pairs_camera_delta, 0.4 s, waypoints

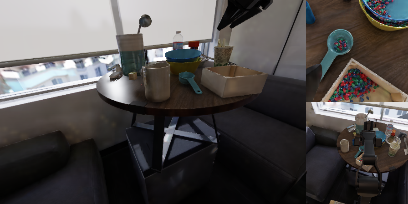R 224 -229 367, -36 46 81, 73 -40 55, 86. Camera 175, -6 -88 -47

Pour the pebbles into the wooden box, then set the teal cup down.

position x=-68 y=+65 z=+62 rotation rx=-2.0 ry=+0.2 rz=-10.1 grip=+1
